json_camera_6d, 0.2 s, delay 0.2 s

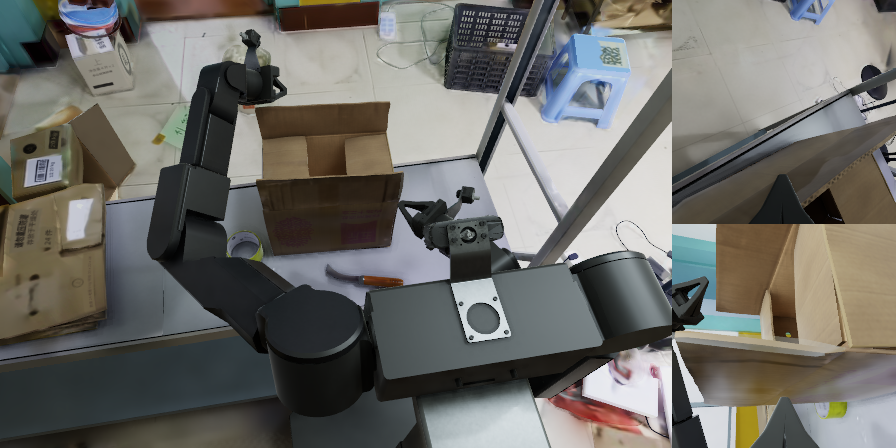R 137 -37 1030, -67 -48 57, 29 53 79, 0. L -115 -286 1088, 59 -8 80, 81 4 -59, 0. Camera 1113, 0 -52 -86
{"right": {"position": [0.137, -0.037, 1.030], "rotation": [0.688, -0.694, 0.214, 0.291, 0.533, 0.794], "gripper": 0.000}, "left": {"position": [-0.115, -0.286, 1.088], "rotation": [-0.017, -0.996, -0.085, 0.806, 0.036, -0.591], "gripper": 0.000}}

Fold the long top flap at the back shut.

{"right": {"position": [0.108, -0.052, 1.023], "rotation": [0.675, -0.708, 0.206, 0.279, 0.504, 0.817], "gripper": 0.000}, "left": {"position": [-0.104, -0.270, 1.105], "rotation": [-0.002, -0.998, -0.070, 0.802, 0.040, -0.596], "gripper": 0.000}}
